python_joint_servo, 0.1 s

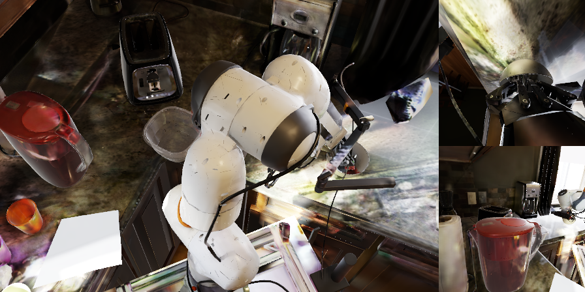R joints -74 4 8 -145 -78 147 127, 140 -485 43, -35 -51 -78, 82 -57 -1, 9. Camera -324 109 1145, 50 -20 -84, -37 -93 0
arm.servo_j([-1.287, 0.073, 0.146, -2.529, -1.355, 2.565, 2.219])
arm.gripper.move(0.009)

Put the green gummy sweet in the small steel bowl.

arm.servo_j([-1.288, 0.079, 0.145, -2.523, -1.357, 2.572, 2.220])
arm.gripper.move(0.000)
